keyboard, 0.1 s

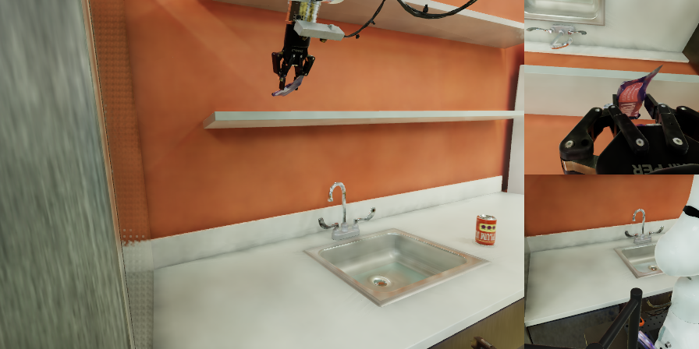R 91 -155 821, -17 90 41, -89 4 -46, 42. Camera 541, -1 14 99, 100 5 0

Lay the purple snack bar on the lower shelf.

> a7 f7 w17 i1 e2 x40
